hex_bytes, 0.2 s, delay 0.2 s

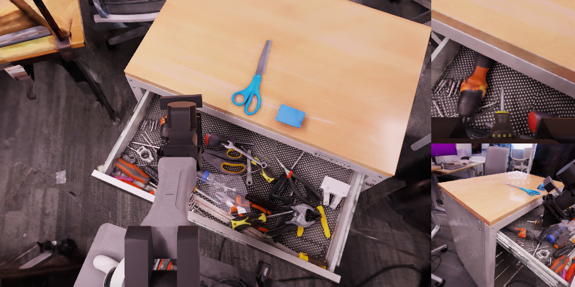R -73 825 305, -5 78 62, 100 1 7, 26. Camera 763, 0 94 34, 100 0 0

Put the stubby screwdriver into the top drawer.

7AD8038C98007D6803FFF
